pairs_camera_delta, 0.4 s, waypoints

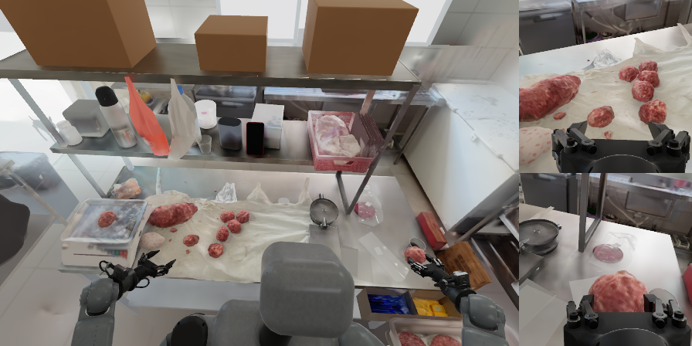R 668 356 1001, -4 -22 97, 98 -21 -1, 64. L -394 351 984, 35 -13 93, 90 33 -30, 89. Camera 1145, 1 -70 -72

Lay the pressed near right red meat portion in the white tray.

R: position x=+168 y=+225 z=-63 rotation rx=-10.5 ry=+14.9 rz=+16.1 grip=-15
